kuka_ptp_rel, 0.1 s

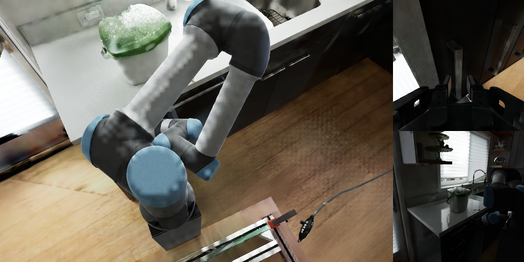R joints -241 -13 144 -197 -33 -8, 396 -4 -49, 63 60 -49, -57 -7 -82, 26. Camera -204 0 849, 47 -20 -86, -41 -91 -1

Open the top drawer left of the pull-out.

PTP_REL {A1 1.01, A2 0.54, A3 -1.00, A4 -1.04, A5 0.37, A6 1.76}
